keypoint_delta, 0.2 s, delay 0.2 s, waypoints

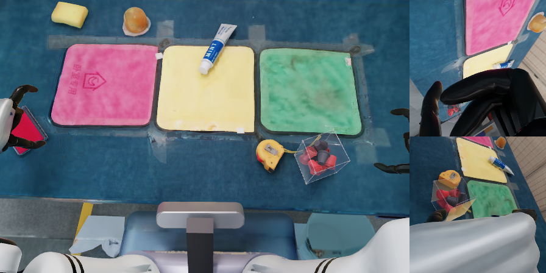R 370 676 290, -66 55 51, 26 -48 84, 102, tips -13 70 146, -17 157 149, -26 80 93, -40 82 78, -56 82 70. L -368 659 341, 56 70 45, -8 -50 86, 101, tips 17 70 144, 29 160 145, 28 79 83, 42 83 73, 66 79 80. Camera 874, -2 91 41, 100 2 0

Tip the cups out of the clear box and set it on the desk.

R461609436457407572559452533
